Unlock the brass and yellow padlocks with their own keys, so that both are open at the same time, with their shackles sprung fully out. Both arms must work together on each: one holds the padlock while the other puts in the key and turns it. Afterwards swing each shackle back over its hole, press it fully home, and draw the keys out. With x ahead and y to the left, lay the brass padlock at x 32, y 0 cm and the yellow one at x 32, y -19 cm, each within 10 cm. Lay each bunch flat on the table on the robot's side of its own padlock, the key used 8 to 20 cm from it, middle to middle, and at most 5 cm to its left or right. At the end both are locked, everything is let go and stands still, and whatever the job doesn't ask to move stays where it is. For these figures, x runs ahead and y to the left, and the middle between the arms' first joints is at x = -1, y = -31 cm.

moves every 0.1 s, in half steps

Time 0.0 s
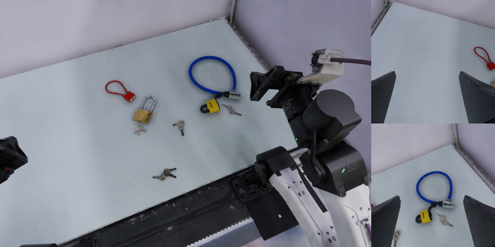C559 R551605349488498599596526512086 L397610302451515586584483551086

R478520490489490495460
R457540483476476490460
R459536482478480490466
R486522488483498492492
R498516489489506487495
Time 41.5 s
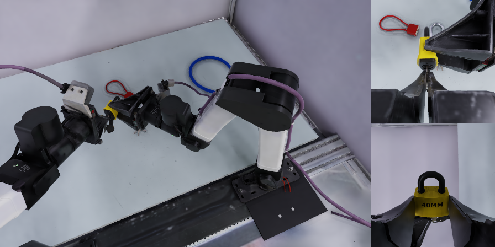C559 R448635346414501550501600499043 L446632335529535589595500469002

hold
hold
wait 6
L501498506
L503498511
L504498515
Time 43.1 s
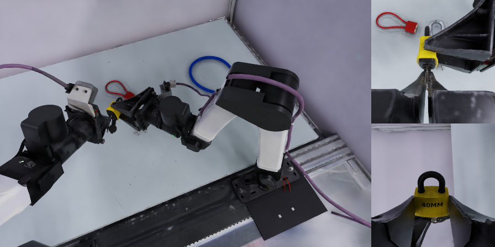C559 R449638347415505553505600498043 L447635337529537588595500469002

R494482492502494507490 L504482515508500510499
R494482490502494507490 L504482515511500521499
R494482492502494507490 L507482514518500537499
R496484493503494505490 L503482515521500548499
R496484493503496505490 L503484515522500555499
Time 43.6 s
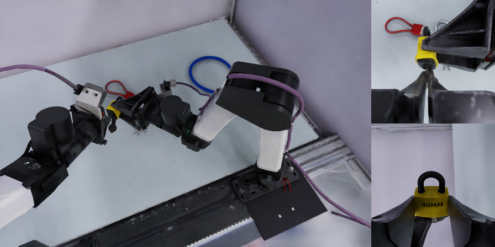C559 R449637347415504552503600498043 L447634337524536590593516468001

R496488493 L503488515521502557499
R495492495 L501492513521502559499
R495492495 L501494513523502559499
R496492493 L501494513523502559499
R496496493 L502496511523502559499
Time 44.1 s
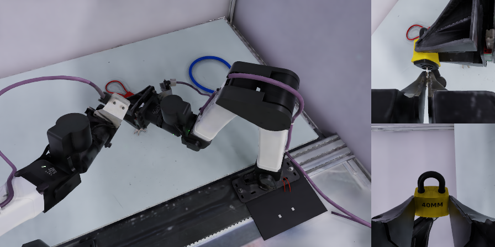C559 R449636347415503552502600499043 L448634337515533593581550469001

R496496493 L500498510523502559499
R497496495 L500500508523500559499
R497496495 L498498508516500543499
R497496495 L498496508512500528499
R497496495 L500496508507500514499
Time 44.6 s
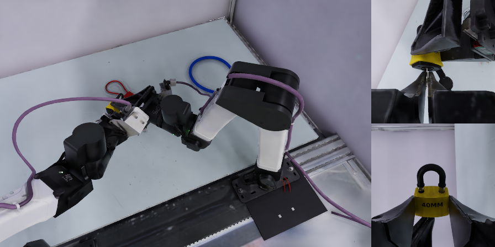C559 R449636347415503552502600499043 L449634337509528596563572473002

R497498495 L500496508504500507499
R497498495 L501496506
R497500495 L501498506
R497500495 L501498506
R498500493 L501498504
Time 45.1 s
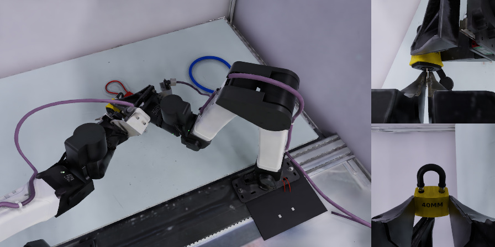C559 R449636348415502553502600499043 L449634338509527596561575474002

R498500493 L501498504
R498500491
R498502493
R498502493
R498502493
R498502493 L498498500496500483499
R498502493 L496496499491498469499
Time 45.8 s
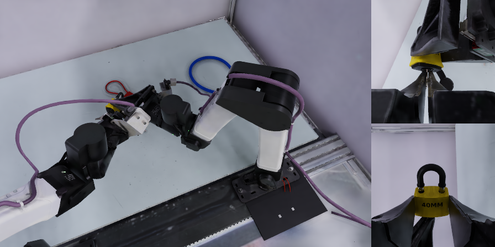C559 R449636348415502553502600499043 L449634338509526596562574474002

R498502493 L495494497487498454499
R498500493 L495492495483498444499
R499498494 L493492494480496440499
L493492496480496440499
L493492494478496439499
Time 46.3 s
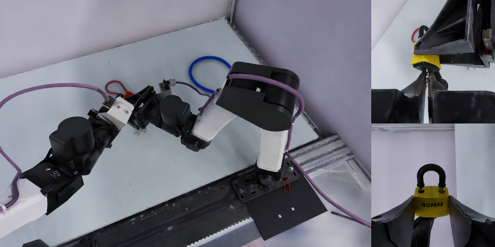C559 R448636347415502553503600499043 L448633338516530594581551470002

L493492494478496439499
L494492492478496439499
L492492492478494439499
L492494492478494439499
L492492492478494439499
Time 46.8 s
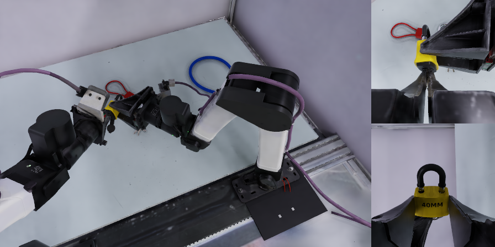C559 R448636346414503552503600499043 L447633337525533591593517468002

R503498505 L494492492482496455499
R503498505 L496492493486496472499
R502498507 L497492495491496486521
R502500507 L497494495494496490521
R504500507 L497494495494498492518
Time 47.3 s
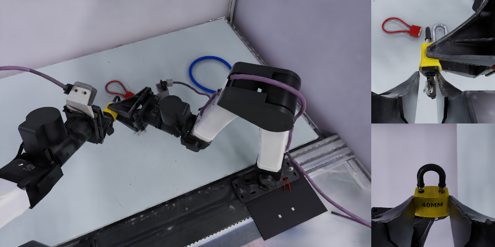C559 R447635344412502548502600500043 L445633337527534590595504469021

R507504520498510500490 L503492495496500493500
R507506520498510500490 L505492495496502493500
R507506520498510500490 L507490496499502494500
R507506520498510500490 L507492496
R504508515498508500490 L504490484
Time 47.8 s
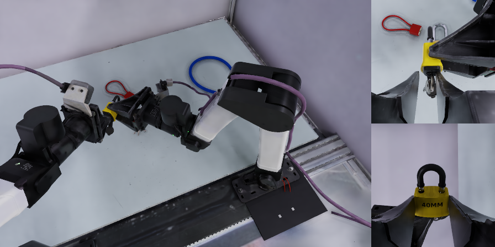C559 R447635344412501548502600500043 L445632337527535590596500471021

R505508514498506500490 L502488476
R503508511 L507480479498504501500
R502510509 L513476489495504503500
R517516525501504488490 L513488497493502502500
R529520540505504479490 L511502498493502502500
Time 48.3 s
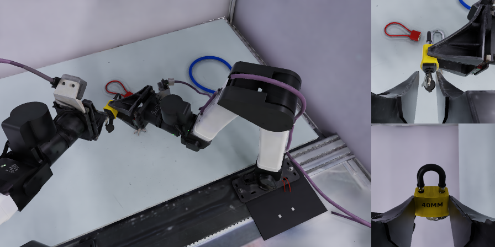C559 R449635347414501551501600500043 L445625335528532590596499471021

R544526539508504465490 L507520496493502504500
R550528522513502454490 L503526497493502504500
R553536501516496444490 L504522499495502505500
R552550488515494436490 L504518499495502503500
R556570489513492429490 L504518499
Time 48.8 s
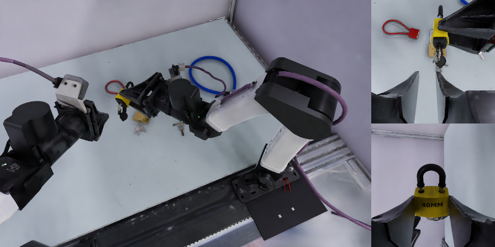C559 R457632353418512556519598508043 L446626335528534590595499470021

R562584490510492424490 L502514499
R566588491509490422490 L500510498
R566580489508490424490 L500506498
R566570489506486425490 L499506498
R564556491507484430490 L499506498
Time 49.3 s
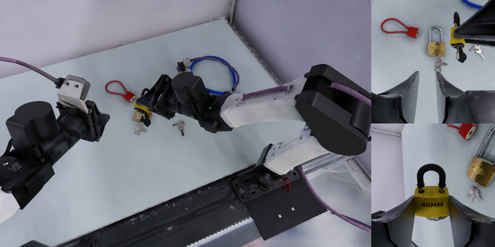C559 R469641354427538557553584513043 L446627335528535589595499470021

R563546495506482432490 L498506500
R568546492504480431490 L498506500
R569548488500476430490 L498506500
R573548487498474432490 L498506500
R576548485496472431490 L498504500
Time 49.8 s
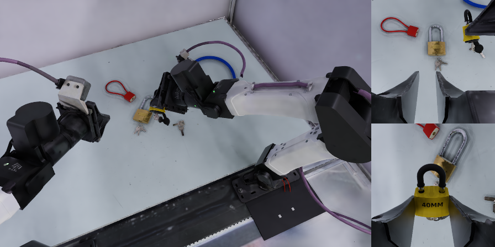C559 R479646356440558554577561520043 L446627334528536589595499470021

R578546484494470433490
R579544480491468434490
R579544480489466436490
R581550478485464435490
R584554477481464434490
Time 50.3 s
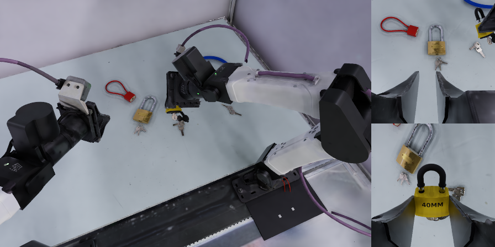C559 R490649358454575548589535530043 L446628334528536589595499470021

R586556476477462435490
R589552472474460436490
R589548470469458439490
R590544468467456441490
R590544468464456444490
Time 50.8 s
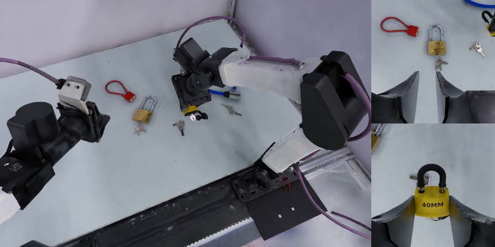C559 R502655360472589536590512543043 L446628334528536589595500470021

R591542464461454447490
R586544461460456453490
R580544460461460458490
R564546458465466467490
R550544456469472474490
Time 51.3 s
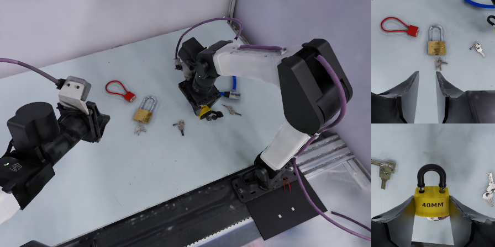C559 R512662361486597522583499556043 L446628334528536589595500470021

R539540458472478479490
R533538458475484484490
R531538458477488486490
R529538458479490487490
R530540454477490486490
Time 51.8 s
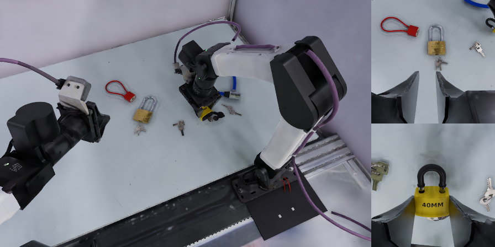C559 R513665362487597520580498560043 L446628334528536589595500470021

R530542454477492486490
R530544454477492486490
R530538454477492486490
R528530453477492486490
R528524453479492487490
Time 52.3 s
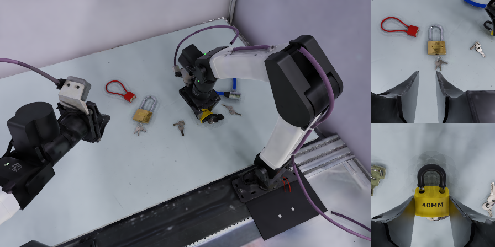C559 R513668362487597520580498560043 L446628334528536589595500470021

R530522454479492487490
R530522452477492486490
R530522452477492486490
R530520454477494486490
R527516457480496487490
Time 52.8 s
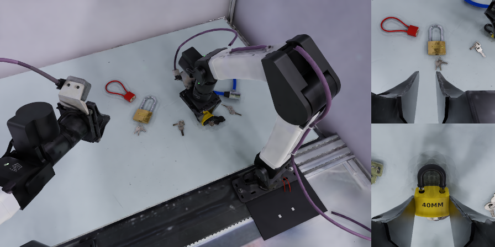C559 R515671359489598515578499562043 L446628334528536589595500470021

R523508466486498490490
R516502477491498494490
R509498488495500497490
R503496495
R500496500
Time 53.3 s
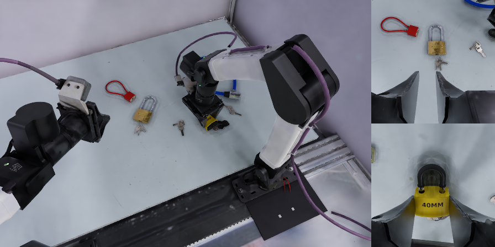C559 R517672355493599509577500563043 L446628334528536589595500470021

R497496503
R497496505
R497496505
R497496505
R497496505
R495496505
R497496505
R497496505
R497496505
R497496505
R497496503
R497496503
R497496503
R497496503502500500517
R497498503502500500517
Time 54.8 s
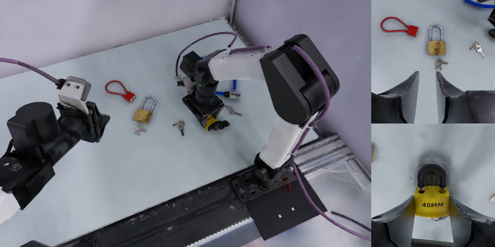C559 R517672355493599509577500563050 L446628334528536589595500470021

R497498503502500500516
hold
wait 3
R500474500
R500446498
R503420495
